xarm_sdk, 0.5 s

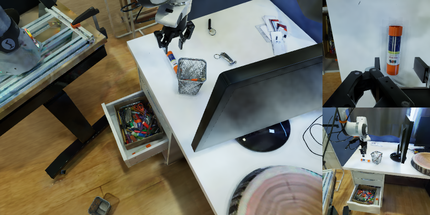R 367 396 90, 0 0 -100, 45 89 0, 56. Camera 692 -46 666, -30 35 -89, 75 66 0
arm.set_servo_cartesian([367.3, 396.3, 90.0, -179.8, -0.1, 153.5])
arm.set_gripper_position(539)

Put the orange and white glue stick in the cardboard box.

arm.set_servo_cartesian([373.1, 402.6, 78.3, -180.1, 0.0, 153.2])
arm.set_gripper_position(542)
